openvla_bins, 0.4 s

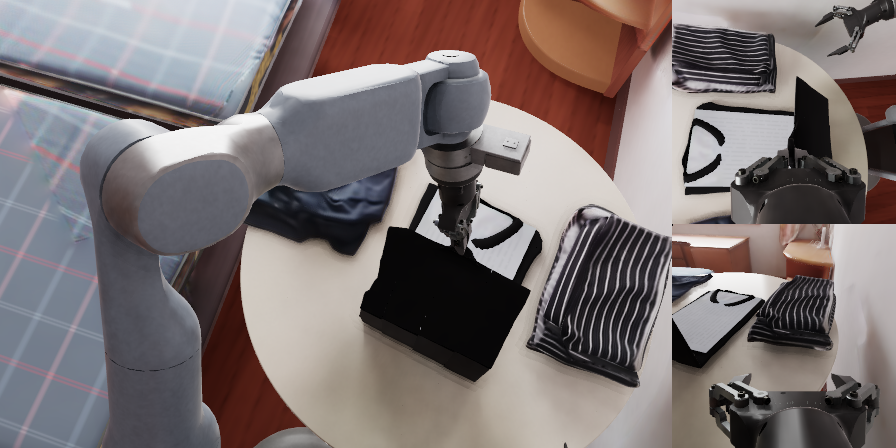R 423 363 1015, 13 -53 84, 99 14 -6, 103. L 189 36 938, 20 61 76, -45 75 -48, 9. Camera 1187, 0 -36 -93

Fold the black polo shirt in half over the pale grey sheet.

128 128 128 128 128 128 255 157 93 200 144 135 125 0
